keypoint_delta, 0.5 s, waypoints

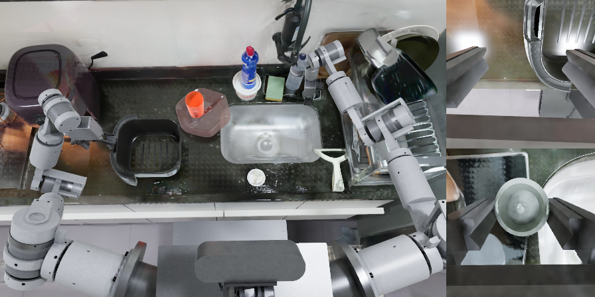R 363 1251 693, 20 96 17, -10 19 -98, 51. L -436 1093 399, 1 100 -1, 100 -1 0, 74. Camera 1298, 0 94 34, 100 0 0

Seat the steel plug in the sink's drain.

R502481452513505478513495492 L500500500501500500501500500
